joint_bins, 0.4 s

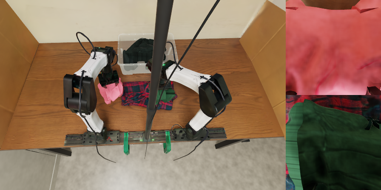R joints 37 92 65 -55 9 35, 268 -90 103, 20 -4 -98, 0 -100 4, 34. L joints -12 96 76 -75 1 -27, 272 195 128, -9 0 -100, 26 -96 -3, 49. Camera -190 38 893, 46 -3 -89, -4 -100 1

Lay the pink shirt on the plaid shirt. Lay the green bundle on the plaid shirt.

128 126 131 129 128 129 169 100 140 143 125 128 118 14
